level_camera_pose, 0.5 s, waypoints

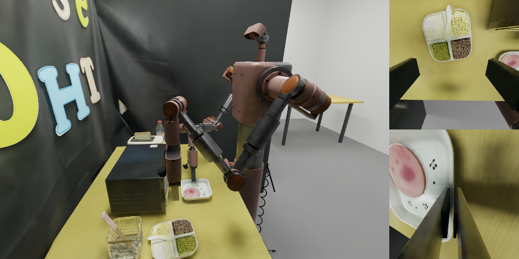R -6 618 893, 4 91 -41, -9 41 91, 4. L -68 430 559, 1 100 -1, -10 2 99, 78. Camera 652, 0 34 94, 100 0 0
R498655473504591459491541591004 L483607390501600499490502599078

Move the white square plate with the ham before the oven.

R499657473505591459490541591020
